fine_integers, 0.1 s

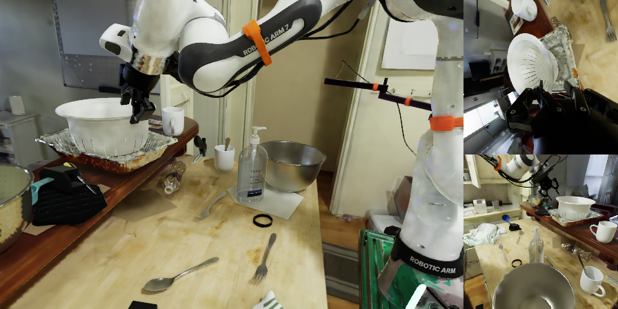R 717 86 336, 58 -27 -77, -71 31 -64, 58. Camera 216 636 517, 34 -86 -38, -92 -39 5
71746,8610,33632,-14514,22312,-8167,5761

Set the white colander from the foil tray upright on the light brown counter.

73062,8166,32099,-14212,22419,-8144,4987
